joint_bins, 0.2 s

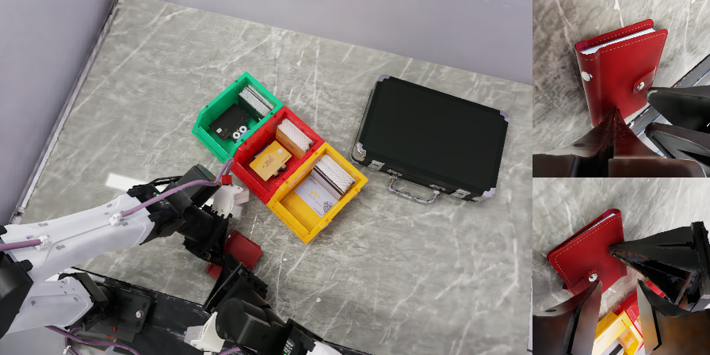R joints 77 96 38 11 7 -81, 139 64 52, 29 66 -70, 28 64 72, 39. L joints -32 91 38 -23 35 -20, 152 95 25, -12 -59 -80, -22 -77 60, 0. Camera 143 -4 766, 26 7 -96, 27 -96 0

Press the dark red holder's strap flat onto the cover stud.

128 132 126 134 130 129 120 129 128 127 129 129 128 0
